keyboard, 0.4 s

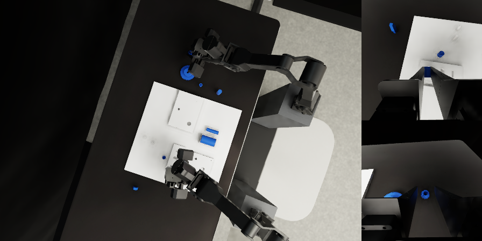R 41 1152 326, -67 67 32, 43 -1 90, 36. L -32 1143 -151, -52 85 8, 16 0 99, 9. Camera 1196, 0 100 4, 100 0 0

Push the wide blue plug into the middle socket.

R> x1 L> d8 f6 w26 e6 x9
